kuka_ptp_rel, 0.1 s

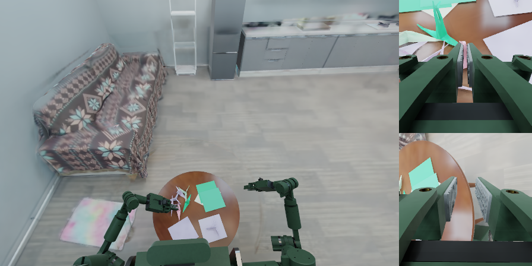R joints 132 -71 84 91 47 -103 -150, 513 -407 127, 37 44 -82, -8 -86 -50, 25. L joints -105 -93 120 -105 -40 88 45, 430 77 64, 5 -70 -71, -100 -7 -1, 4. Camera -62 -45 1274, 69 -4 -72, -6 -100 0

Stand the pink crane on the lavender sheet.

R: GRIP(25.9)
L: PTP_REL {A1 0.78, A2 0.07, A3 0.36, A4 -1.18, A5 0.42, A6 0.24, A7 -0.47}
L: GRIP(0.0)
